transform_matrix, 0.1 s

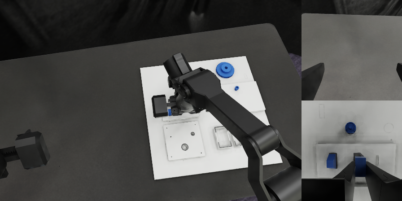R 429 -159 46, 22 -2 -98, -10 -100 0, 9. L 354 253 273, 74 2 -67, 1 -100 -2, 86. Camera 152 -6 757, 41 -8 -91, -22 -98 -1
right matrix: 0.972 -0.097 0.216 0.429 -0.096 -0.995 -0.017 -0.159 0.216 -0.004 -0.976 0.046; gripper: 0.009
left matrix: 0.669 0.010 0.743 0.354 -0.007 -1.000 0.019 0.253 0.743 -0.018 -0.669 0.273; gripper: 0.086

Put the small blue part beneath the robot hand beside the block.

right matrix: 0.972 -0.098 0.216 0.429 -0.096 -0.995 -0.017 -0.160 0.216 -0.004 -0.976 0.046; gripper: 0.000
left matrix: 0.668 0.009 0.744 0.354 -0.007 -1.000 0.019 0.253 0.744 -0.018 -0.668 0.274
